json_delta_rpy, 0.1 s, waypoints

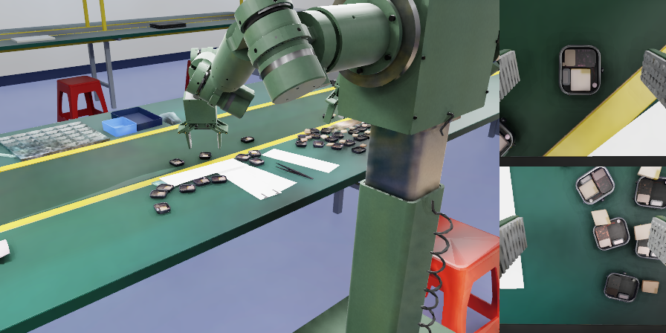R 435 -273 105, 26 11 -96, 17 -98 -7, 85. L 664 88 35, 31 -28 -91, -66 -75 0, 85. Camera -527 918 584, 70 -60 -39, -65 -76 0

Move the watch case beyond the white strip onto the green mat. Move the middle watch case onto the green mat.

{"right": {"position": {"x": 18.2, "y": 32.6, "z": -7.2}, "rotation": {"roll": 0.0, "pitch": 0.4, "yaw": 1.1}}, "left": {"position": {"x": -0.5, "y": 0.3, "z": 0.0}, "rotation": {"roll": 0.1, "pitch": 0.0, "yaw": 0.0}}}
